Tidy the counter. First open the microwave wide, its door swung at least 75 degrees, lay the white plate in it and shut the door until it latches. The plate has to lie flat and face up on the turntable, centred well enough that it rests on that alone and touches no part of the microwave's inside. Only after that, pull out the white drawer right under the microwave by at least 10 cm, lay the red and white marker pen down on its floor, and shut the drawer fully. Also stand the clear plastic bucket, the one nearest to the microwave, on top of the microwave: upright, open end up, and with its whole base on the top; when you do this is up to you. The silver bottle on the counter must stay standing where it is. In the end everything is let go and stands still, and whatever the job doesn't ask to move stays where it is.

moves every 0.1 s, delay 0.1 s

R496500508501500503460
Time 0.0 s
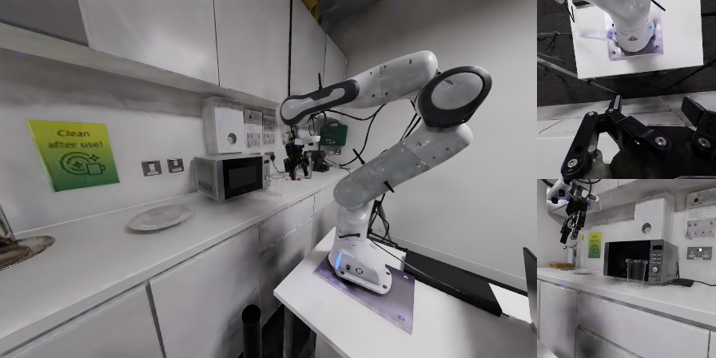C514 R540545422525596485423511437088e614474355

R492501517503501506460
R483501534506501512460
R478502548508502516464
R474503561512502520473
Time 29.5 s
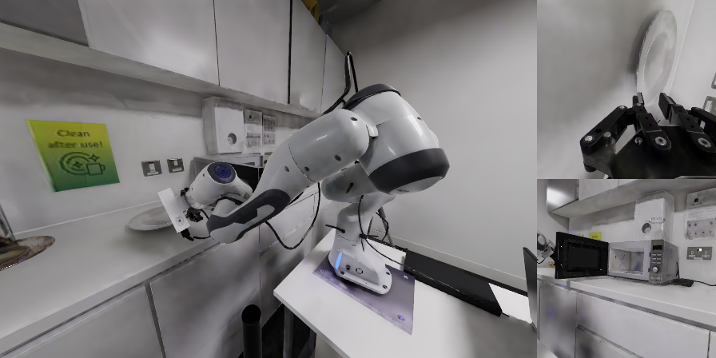C514 R416572392437557552452418532031e556500324

R485485486499498508500
R487483487499497507500
R489482487499497507500
R489483488499497507500
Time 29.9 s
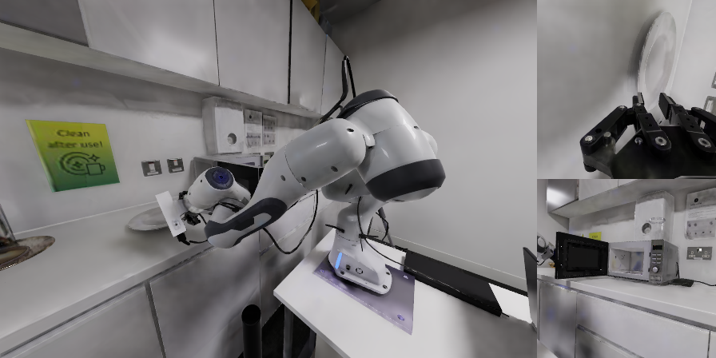C514 R414573391436556553454417532031e555502323

R490483487499497506500
R492487489499497505500
R495491493500498503500
R499494496
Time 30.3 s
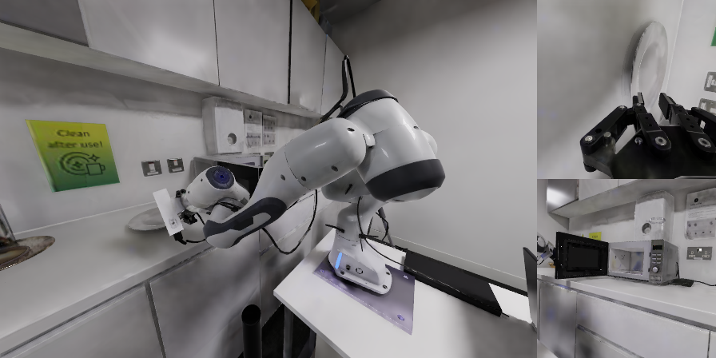C514 R412569388432553551457415531031e555502323

R501497499
R502499500
R502499500
R502499500
R502499500
R502499500
R502500500
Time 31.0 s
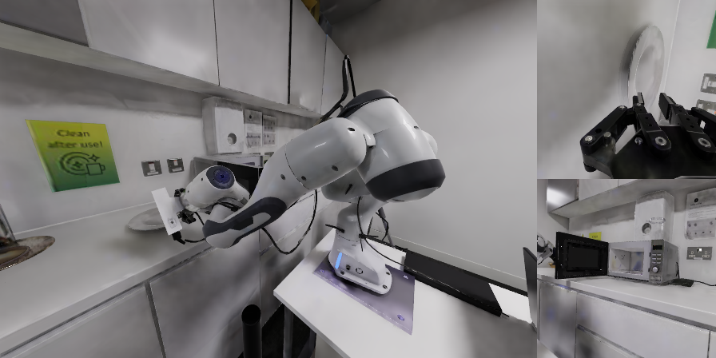C514 R411569388431552550458415531031e555502323

R503501500
R503501501
R503502501
R502501501
R502501501
hold
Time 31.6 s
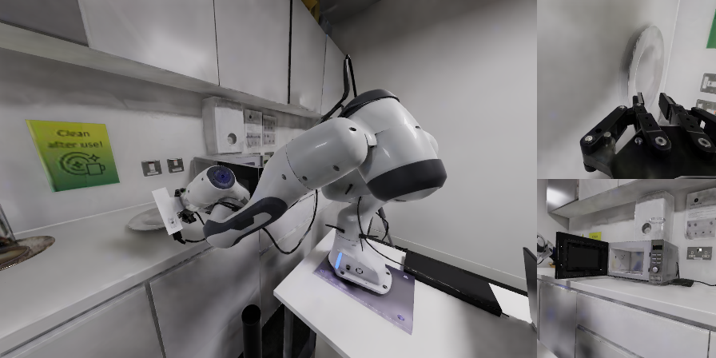C514 R412569388431552550458415531031e555502323

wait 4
R497511502
R495521504
R491534506
R487544509
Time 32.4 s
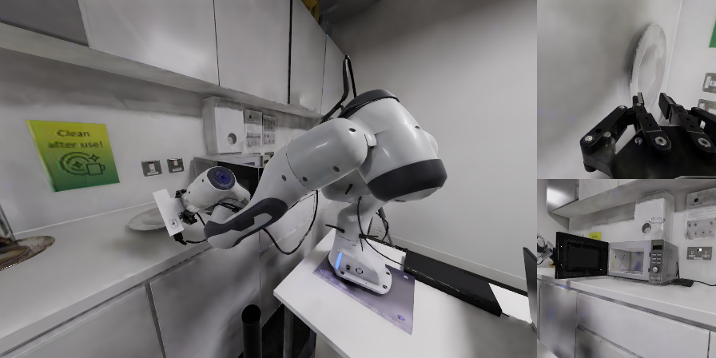C514 R413572388433554551456416531031e553503324

R480540512
R474533514
R471521515501500503500
R470514513501500503500
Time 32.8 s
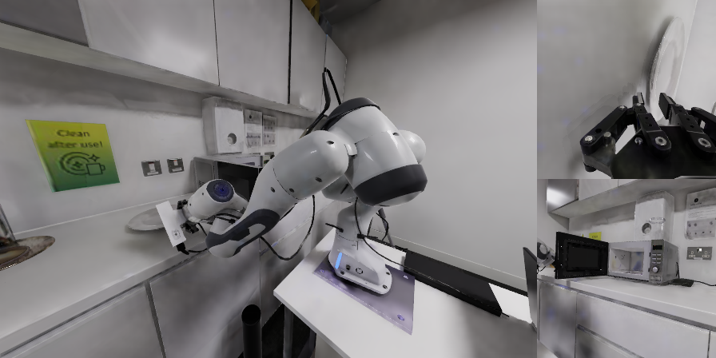C514 R410583392434555550455417532031e547506325

R470508512500500504500
R471506510500499503500
R474506509500499503500
R476506508501499503500
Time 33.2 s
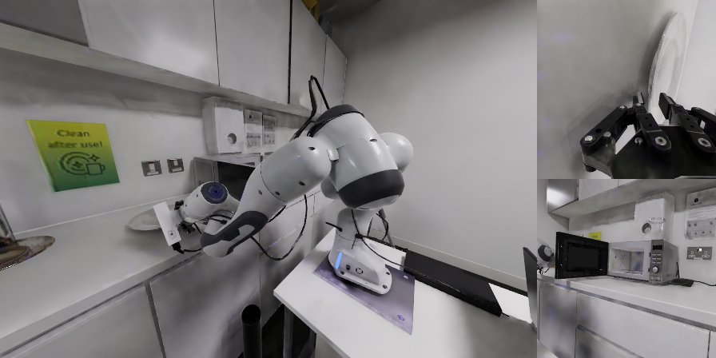C514 R405583396434555551456417533031e542508327

R480506505502498502500
R484506503502498502500
R487507501502498502500
R488506500502498502500
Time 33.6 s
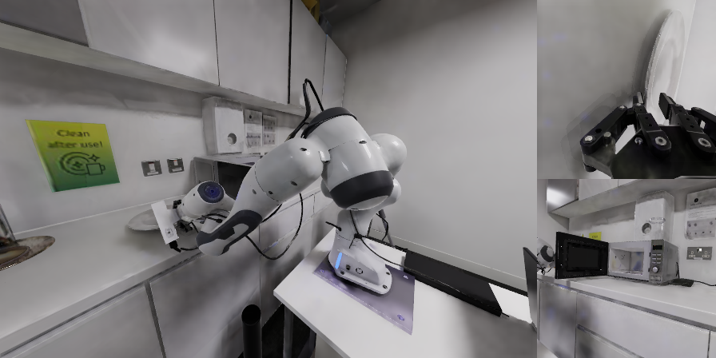C514 R403584397434555551457416534031e540509329

R489506500502498502500
R489505501502498502500
R491505502
R493503502
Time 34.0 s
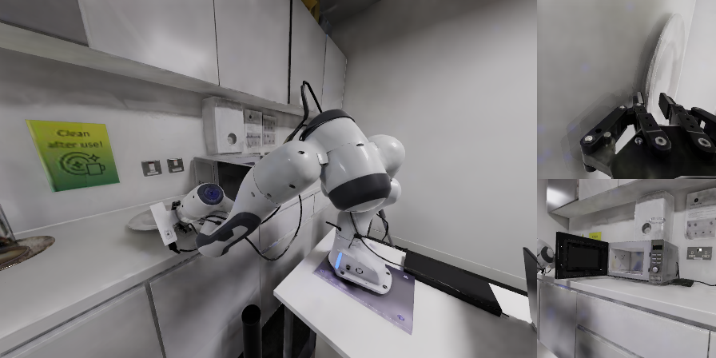C514 R401584397432553551457415532031e539510329

R496503501
R499503499
R501503498
R502503498
